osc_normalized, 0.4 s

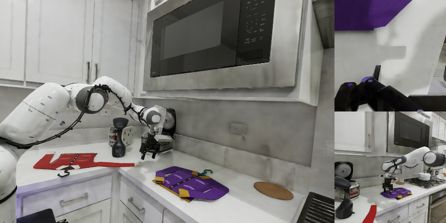R 669 89 89, -15 9 -99, -99 -8 14, 87. Camera 29 -705 440, 70 71 -4, 71 -70 7

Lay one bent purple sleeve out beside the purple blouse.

[-0.032, -0.280, 0.005, -0.096, -0.037, -0.415, -1.00]
